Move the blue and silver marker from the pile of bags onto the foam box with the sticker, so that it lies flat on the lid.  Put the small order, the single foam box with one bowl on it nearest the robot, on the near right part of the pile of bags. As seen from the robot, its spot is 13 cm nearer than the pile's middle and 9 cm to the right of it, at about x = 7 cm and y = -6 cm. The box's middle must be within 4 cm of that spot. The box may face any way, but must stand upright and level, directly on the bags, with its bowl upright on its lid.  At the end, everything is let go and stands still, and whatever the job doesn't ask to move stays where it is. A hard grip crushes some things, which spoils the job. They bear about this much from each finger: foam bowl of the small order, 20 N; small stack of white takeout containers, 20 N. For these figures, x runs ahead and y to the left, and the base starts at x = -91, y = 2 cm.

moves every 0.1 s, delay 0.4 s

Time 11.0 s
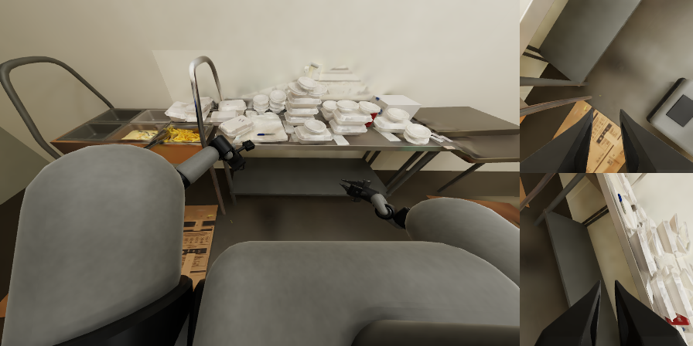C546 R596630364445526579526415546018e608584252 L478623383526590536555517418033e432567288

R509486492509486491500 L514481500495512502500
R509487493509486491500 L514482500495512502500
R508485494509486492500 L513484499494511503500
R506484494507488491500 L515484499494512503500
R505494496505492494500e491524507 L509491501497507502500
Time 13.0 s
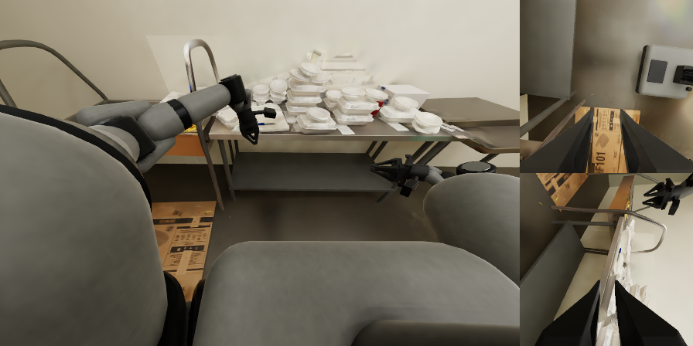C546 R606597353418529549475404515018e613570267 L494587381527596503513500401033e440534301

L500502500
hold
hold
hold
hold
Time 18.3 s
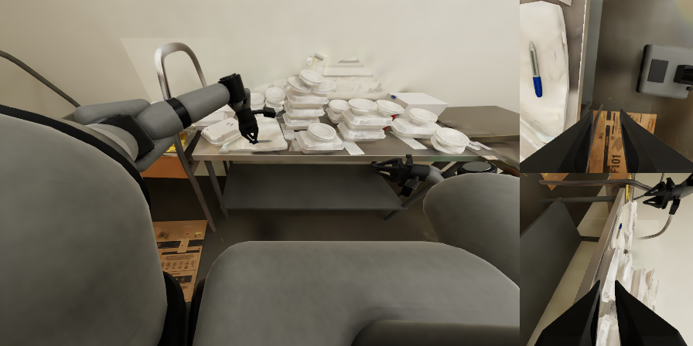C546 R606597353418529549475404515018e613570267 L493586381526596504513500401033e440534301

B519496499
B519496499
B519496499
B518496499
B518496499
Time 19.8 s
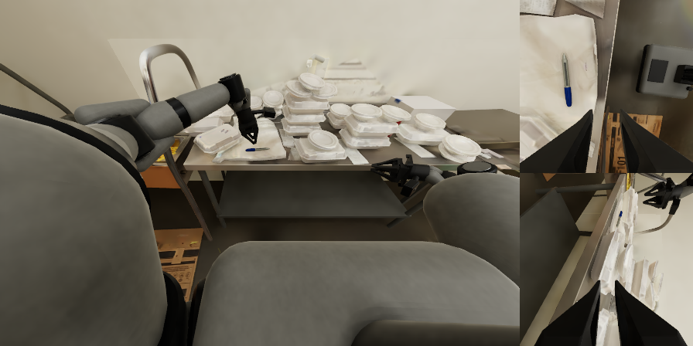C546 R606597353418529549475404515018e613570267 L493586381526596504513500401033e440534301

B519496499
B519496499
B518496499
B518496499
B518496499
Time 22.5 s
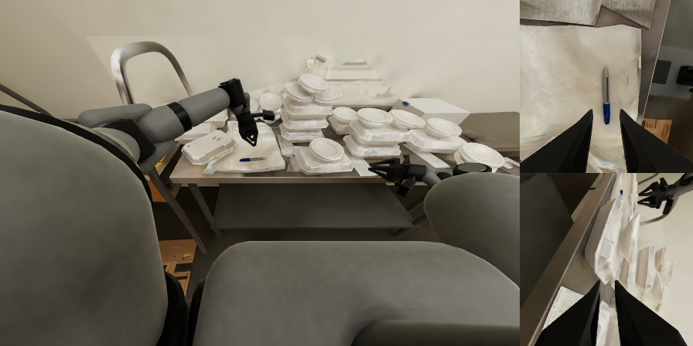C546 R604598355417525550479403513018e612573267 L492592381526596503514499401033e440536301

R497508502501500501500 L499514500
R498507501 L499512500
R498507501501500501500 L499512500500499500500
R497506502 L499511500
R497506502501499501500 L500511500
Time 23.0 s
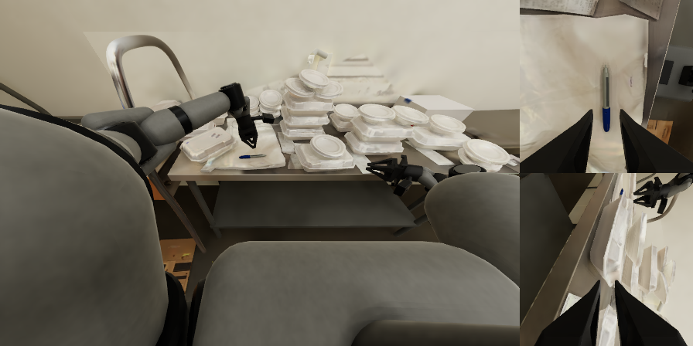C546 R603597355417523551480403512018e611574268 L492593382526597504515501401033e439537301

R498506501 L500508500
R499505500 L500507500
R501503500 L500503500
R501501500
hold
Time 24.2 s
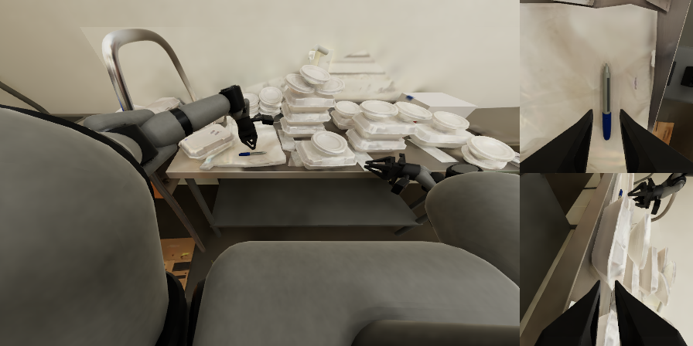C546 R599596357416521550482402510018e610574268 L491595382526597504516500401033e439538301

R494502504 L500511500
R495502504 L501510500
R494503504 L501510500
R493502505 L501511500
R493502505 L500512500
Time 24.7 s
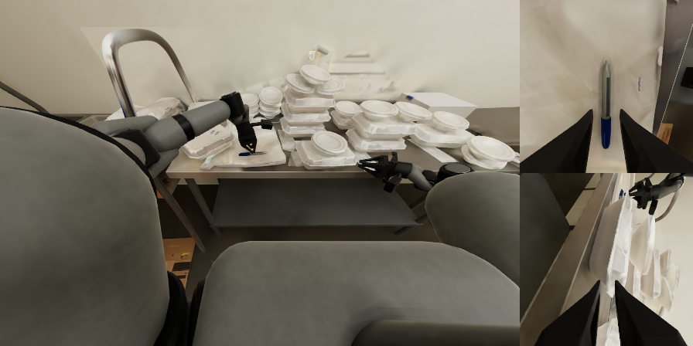C546 R596597359416521550482402511018e610574268 L491599382526596504517499401033e440540301

R494501503 L500509500
R497501502501500501489 L501505500500500500476
R498502501501500501489 L501503501501500500476
R499502501 L501503501501500500489
L501503500
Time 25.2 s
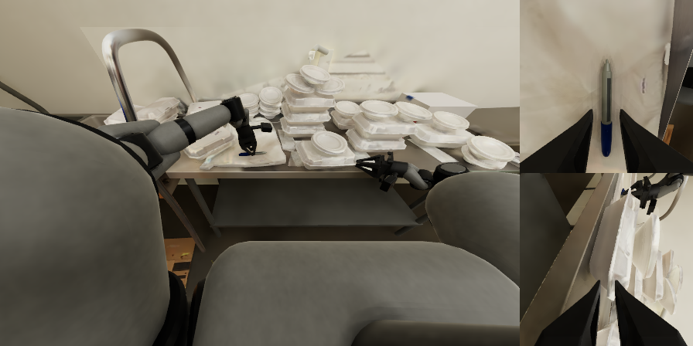C546 R594597360416521550482402511018e610575269 L491603382526597504517499402033e440542301

L501502500
L501503500
L501503500500500500505
L501503499
L501502499
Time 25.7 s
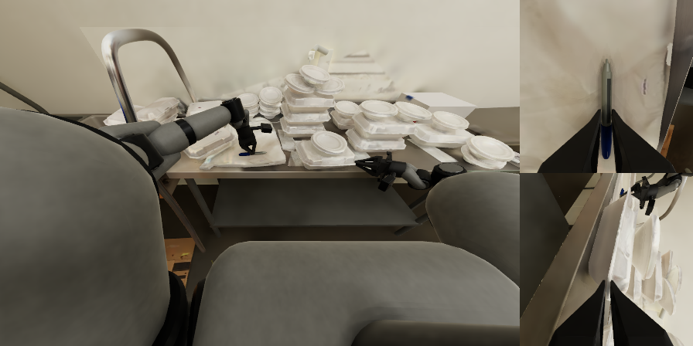C546 R593597360416521550482402510006e609575269 L491603382526596504517500402013e440542301

L501502499
L500503499
L500503499
L500502499
L500502499
L500502499
L500502499
L500502500
L500502500
L501502499
R499497501498501498500 L501487499
R498492502496501496500 L501472499
R497491500495499495500 L499465500
R496493494497502496500 L494457504
R495495489499506498500 L486458505
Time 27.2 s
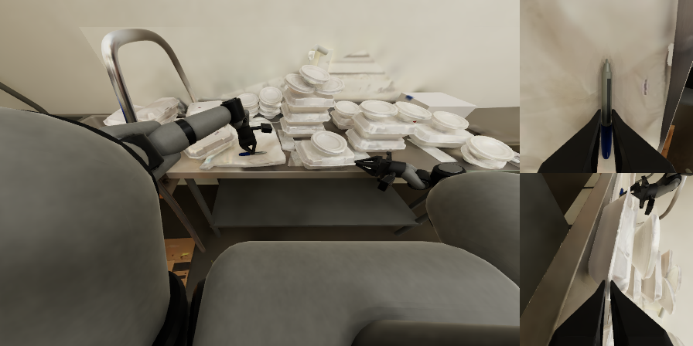C546 R593597361416521551483402511006e610574267 L491603382526597505518500402013e440541301

R494500485499506499500e515493463 L484463506
R495511481497507500500e511496462 L477470509502497500500
R493507480498508500500 L468479510501494499500
R492506482498507500500 L464484510500492500500
R490510482497507501500 L464486509500493500500e495486494
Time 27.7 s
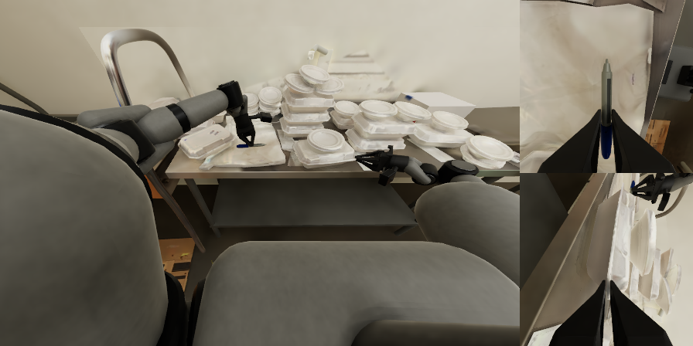C546 R591592359421527556478404515006e616570257 L489588382525597504517500401013e439535301

R488508483498509501500 L465487510500494500500e496486495
R488505484499508502500 L464486512502494501500
R487506483498507503500 L464489511501494500500
R487505483498508502500 L463490511501494500500
R487502485499508501500 L464491509501493500500
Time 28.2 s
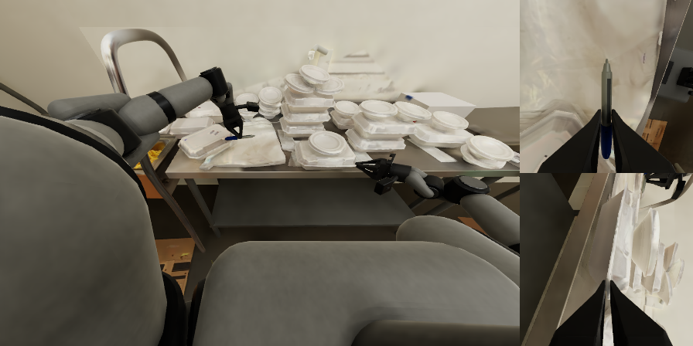C546 R588593352431528567479404519006e616573240 L475583386526596506526499403013e436530299

R489504487500507502500e477523477 L465493508500494500500
R489505487501506502500e474524480 L464494510500494500500e503492501
R491504489502505502500 L467494510500494499500e505492502
R495506493503503502500 L472492510501495499500
R498508496504501502500 L476492511502496500500
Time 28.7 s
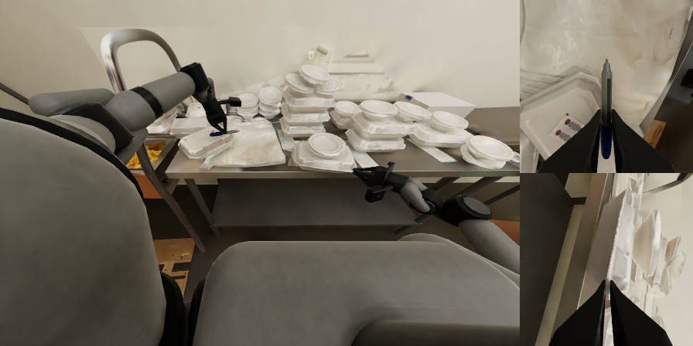C546 R583594345441528576483404523006e608582226 L458582391524597509536500407013e436528298

R499509497504500503500e486515501 L476492509501496500500
R499508498502499502500e485516502 L482493506500497499500
R499502499501500501540 L494493503
R499501500500500500540 L501492501
R499503499499500500540 L503492501
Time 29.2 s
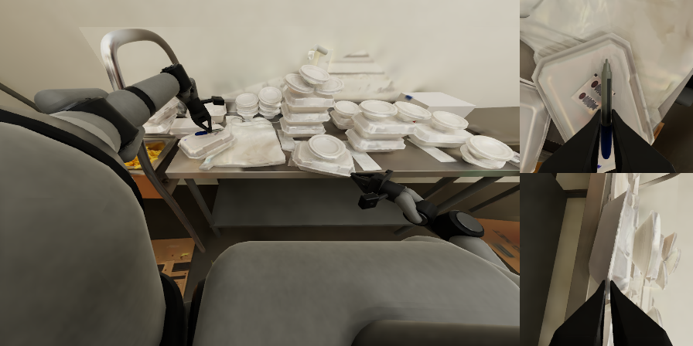C546 R582597342445522580487403518006e601589221 L441583396522597511545500411013e438528300

R498503499499499500540 L501492501
R498503499499499500539 L501492501
R498502499500499500523 L502492501
R499502499500499500508 L501493501
R499501500 L500496501
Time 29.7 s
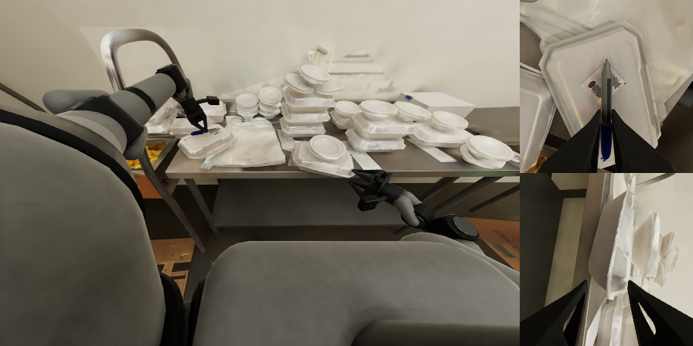C546 R582597342445520581488402517066e597592221 L439583396522597511547500411013e439528301

hold
hold
R505502499503496503500
R510502497506492505500
R509502499504495503500 Le503494500
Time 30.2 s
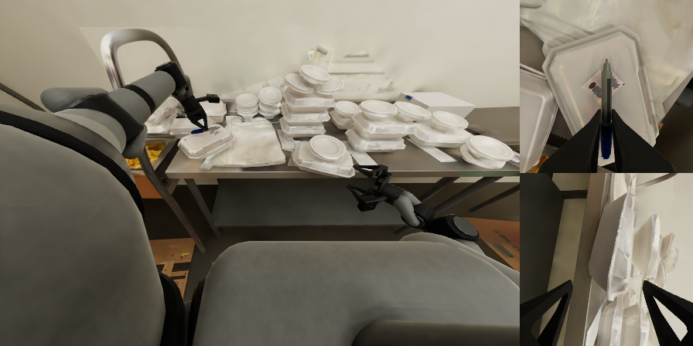C546 R582597342444520580488402517089e598592222 L439581397523597512546500411013e439527301

R505499500504495502500 Le504493500
R504499498505493503500
R510502499504494503500 L502502501
R507500499504494503500 L501503500
R506500500505494503500 L499503499
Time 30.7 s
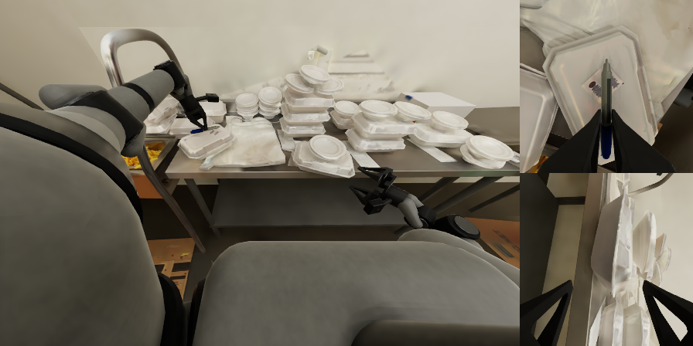C546 R584598341436511576493401509089e600592226 L439580396523597512546499411013e439526301

R507500500505494503500e499505519 L499502500
R506499500503495503500
R504498501502498502500
Le503496500
Le503496500
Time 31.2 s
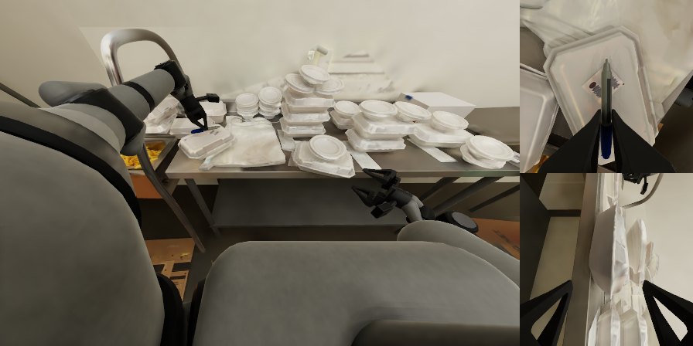C546 R588599340427503568498400502089e602591233 L439581397523597512546500411013e440525301

hold
hold
hold
hold
hold
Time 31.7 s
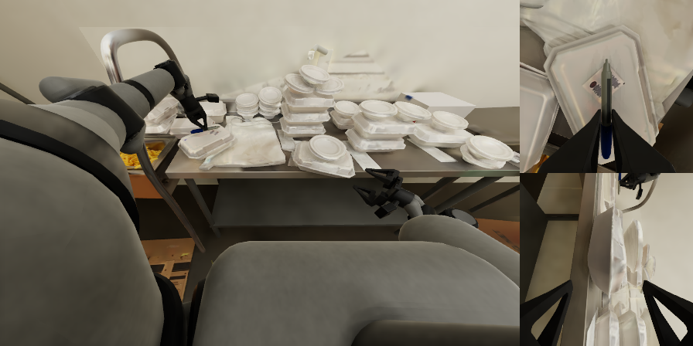C546 R589598340426501567499400500089e602592236 L439581397523597512546500411013e441524301

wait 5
R496501505 L500508497500498500500
R492501509 L499515494501496500500
R490501512 L496515494500497500500
R490501513 L493512496
R489500512501500500500e493508510 L496506498
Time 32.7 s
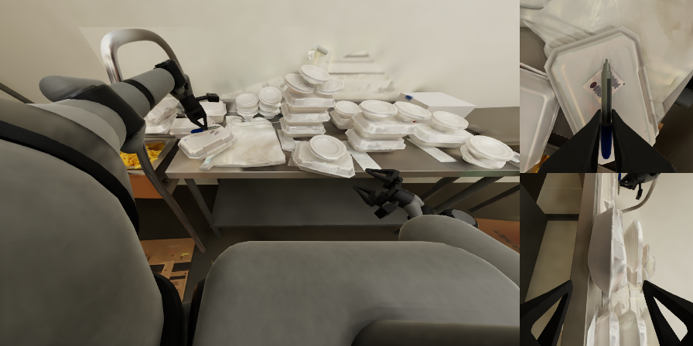C546 R588598340425500566500400500089e602592237 L440581397523596513547500412013e440524301

R490500512e492508511 L497503499
R490500512 L496502499500499501522
R491501511 L495502499500499501522
R492501510 L496492497500499500513
R492500510 L496483495
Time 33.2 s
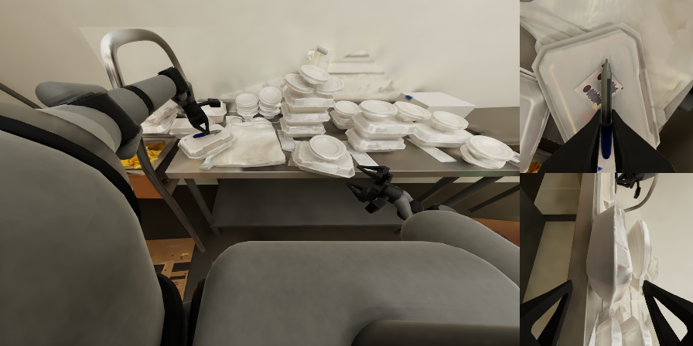C546 R583599346425499566501400499089e600594240 L440585395523596513548500413013e438525300

R491500510 L497476492
R490499510 L501473490
R494499506 L501476487
R498499502 L499481486
L498486487
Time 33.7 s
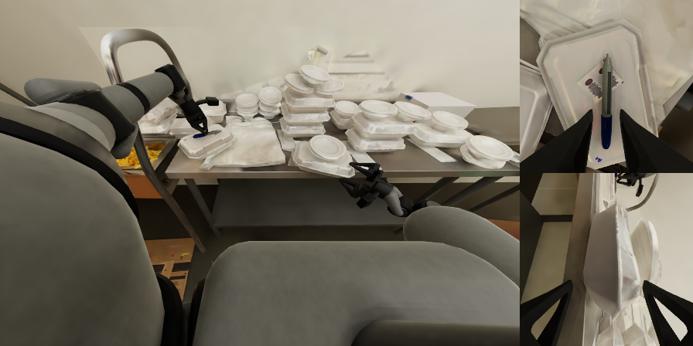C546 R579599350425499566501400500089e599595243 L439581394523596514549501413033e437523298

L498492492
R500500501501500499495 L500494493e500491495
R500500501501500499495 L501494492e500491495
R500499501500500500492 L500490495
R500500500500500500492 L496490496
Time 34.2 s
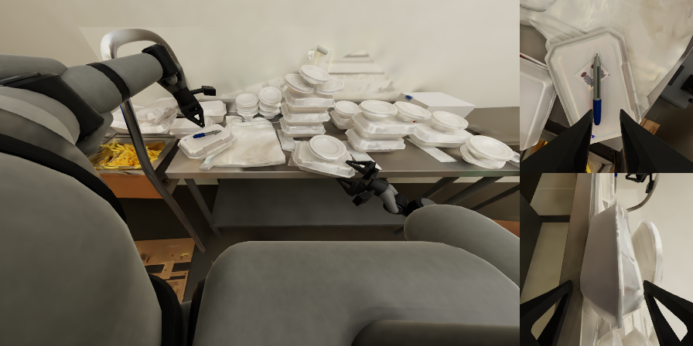C546 R577599352425499566501400500089e598596244 L439572390522596515549502413033e433518293

R500500500500500500492e497503501 L499492495
R500501500500500500492 L501494494
R501500500500500500492 L499495495
R500500500500499500492 L498496497
R500501500500500500492 L499499498
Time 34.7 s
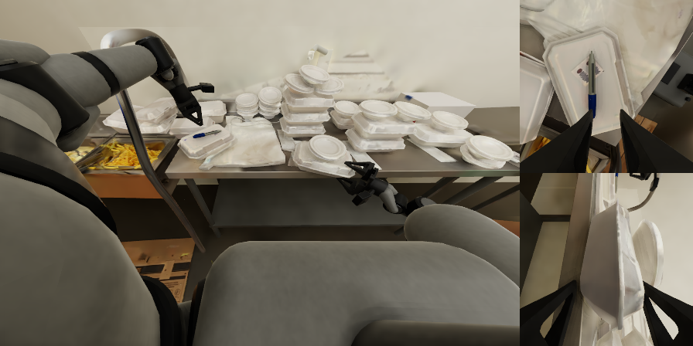C546 R577599352425500566500400500075e598596244 L440569387523596513549500413033e433515291

R500501500500500500494
R500501500500500500495
R500501500500500500495
R500501499500500500495
R500501500500500500507
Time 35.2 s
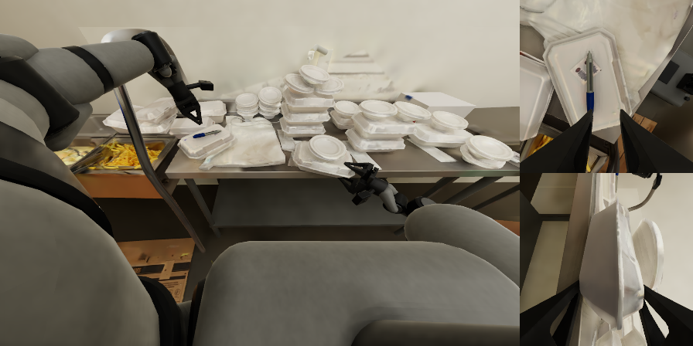C546 R577599352425499566500400499066e597596245 L440567386523596514549501413033e432514289

hold
hold
hold
R500493500
R500485500
R500479499
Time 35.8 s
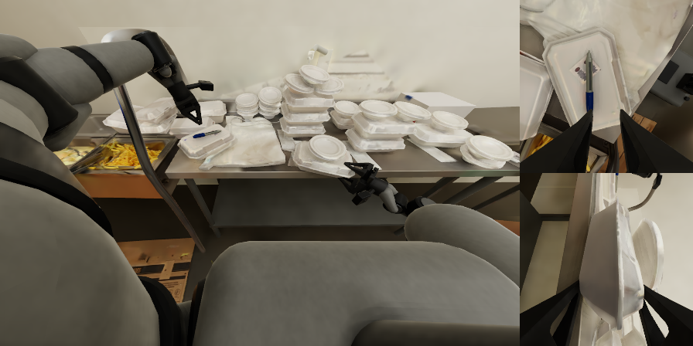C546 R577599352425499566500400499066e598596244 L440567385523596514549501413033e432514289

R500474500502499501500
R499478501503499502500
R500484502503500502500
R500488502503500502500
R500488501503500502500
R499487501503500503500
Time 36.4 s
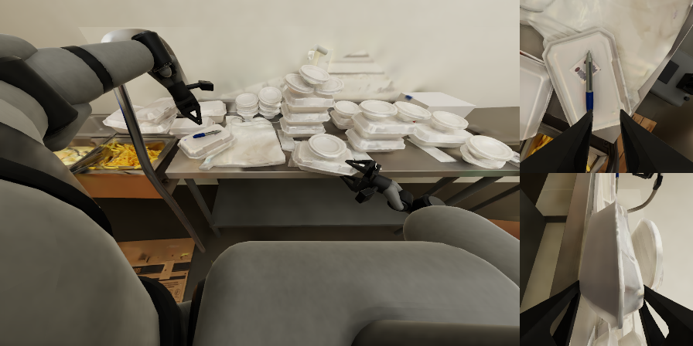C546 R577595351424503565498400502066e600594243 L440567385523596514549501413033e432514289

R499487501503500503500
R500491501503500502500
R501495501
R500497501
hold
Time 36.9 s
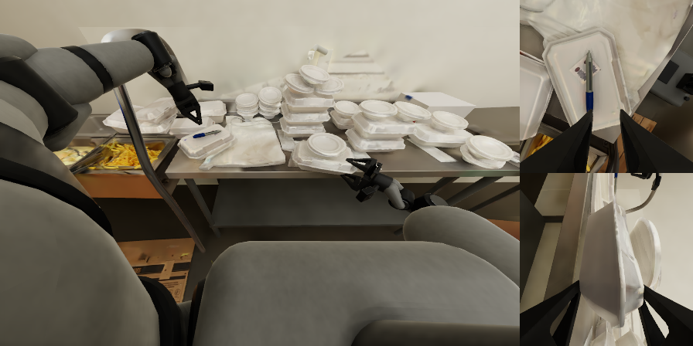C546 R577593352424501565499400501066e600594243 L440567385523596514549501413033e432514289

hold
R485499500500502500500
R470498499500504500500
R464502494500504501500
R465508494499505501500
R466509496498506501500
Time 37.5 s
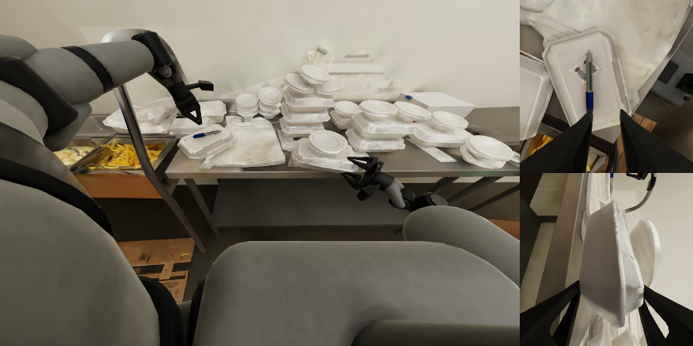C546 R576591353426500567499400500066e599595242 L440567385523596514549501413033e432513289

R465505495498505501500
R464503495499505501500
R464504496499505501500
R465504495499505501500
R466502495499505501500
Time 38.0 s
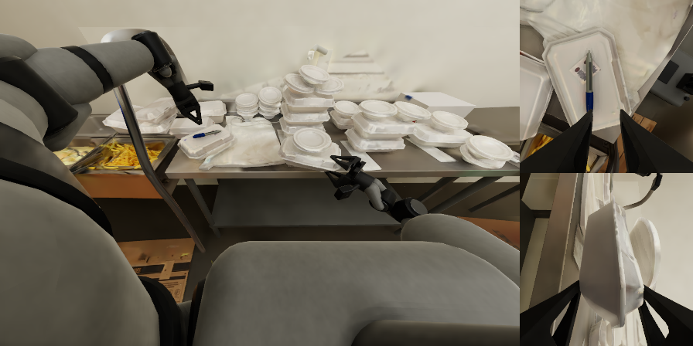C546 R557590351431500573499400499066e589601235 L440567385523596514549501413033e432514289

R465501496499506501500
R465501496499505501500
R465500497500505502500
R466500500500506501500
R467496500500506501500
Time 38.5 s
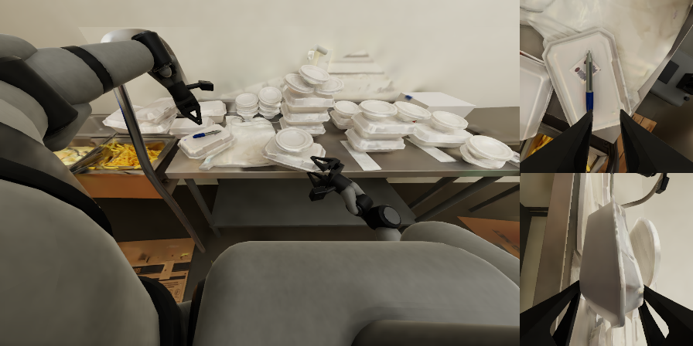C546 R540590350439501579498400499066e577606229 L440567385523596514549501413033e432513289

R470492509500505502500 L499497500
R472493518500504502500 L500498501
R478495518
R486494524
R490494529
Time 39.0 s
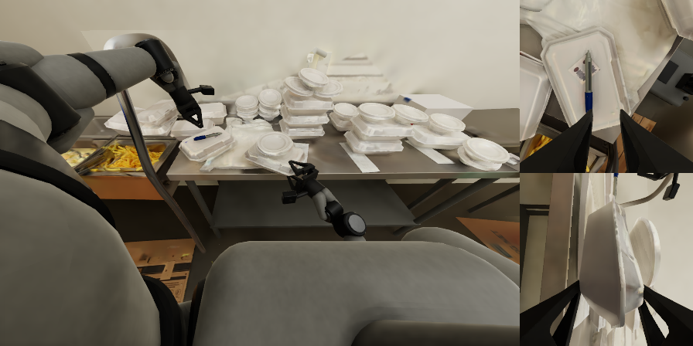C546 R523594350446501584499400500066e565610227 L439571385523596513550500413033e431515289

R491494527
R491493521
R491495518
R492497516e501498517
R493494513e502498514
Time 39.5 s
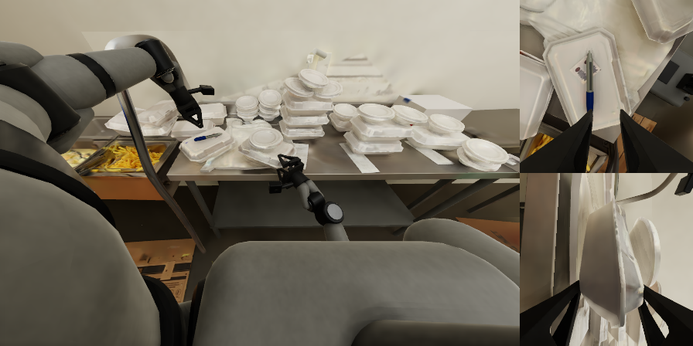C546 R516595363447501585499400501066e560611237 L440571385523596514550501413033e431515289

R493492509
R493493505
R494497502499500501500
R493499502498500500500
R493501502
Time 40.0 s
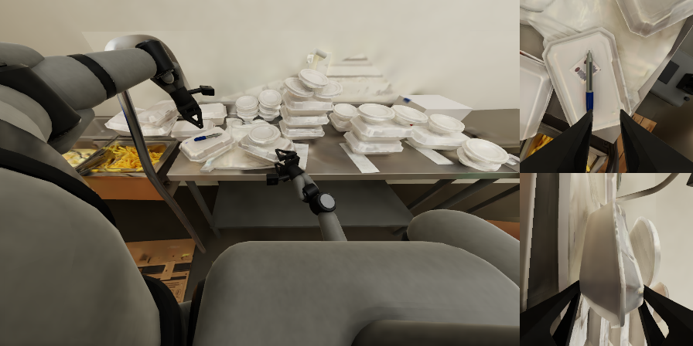C546 R515596370448502585498400500066e560611245 L440571385523596514550501413033e431515289

R494504502498500499500
R494505501
R495504500498500499514
R495504500498499499510
R495504500
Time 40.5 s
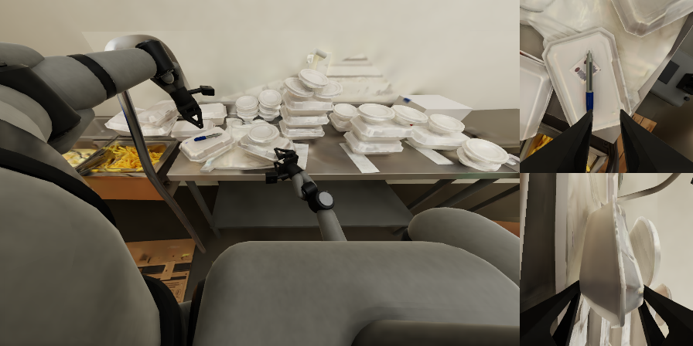C546 R514596372448503585498400502066e560611247 L440571385523596514550501413033e431515289

R495507499497500499500
R495507499497500499500
R496506498
R498505499
R499505499
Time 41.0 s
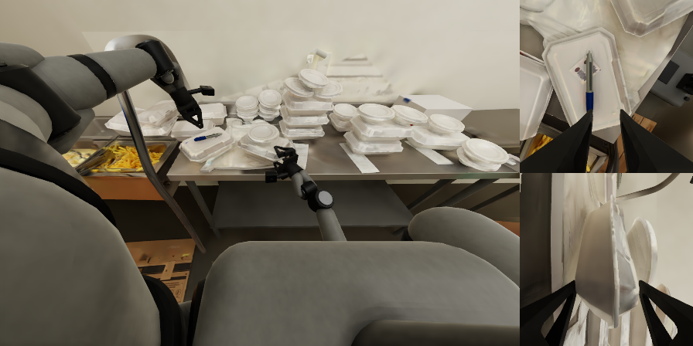C546 R514596372448503585498400502077e560611247 L440571385523596514549501413033e431515289

R499503499
R499502499
hold
R505501489
R512501478
R517502472
R517502473
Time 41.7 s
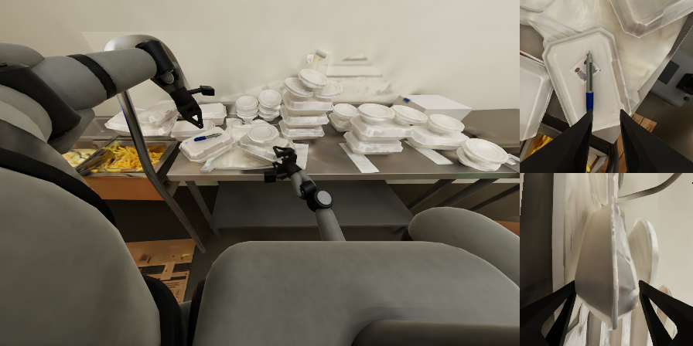C546 R513596372448503585497400502077e560611246 L440571385523596514549501413033e431515289

R508501483
R508500485499499499500
R509497483
R510498483
R504502489e509496490
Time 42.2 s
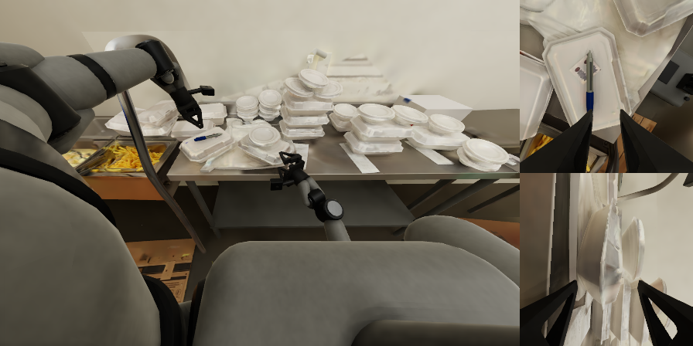C546 R519597362449504586498400503076e562611237 L440571385523596514549501413033e431515289

R506492490e510496491
R508480486
R507484490
R502497496 L500498499
R501502499 L499498500
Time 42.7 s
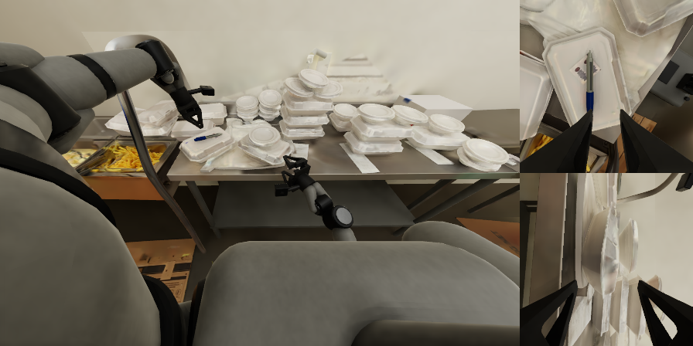C546 R522595356447505585497400504076e564609231 L440571385523596514549501413033e431515289

R501502499
R501502499
R501502499
hold
hold
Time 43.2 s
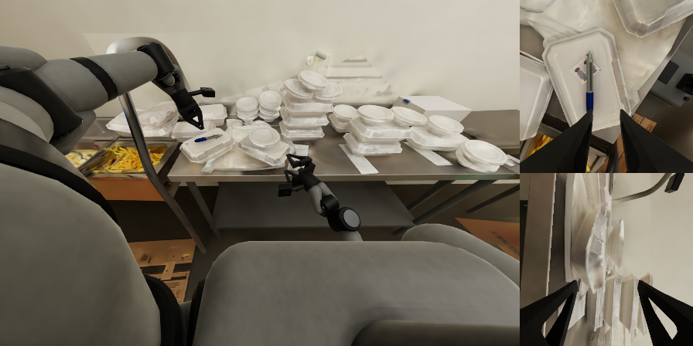C546 R524591354448503585497400503076e566609229 L440572385523596514549501413033e431516290

Re505498501
Re505498501
Re506498501
Re506498501
Re506498501
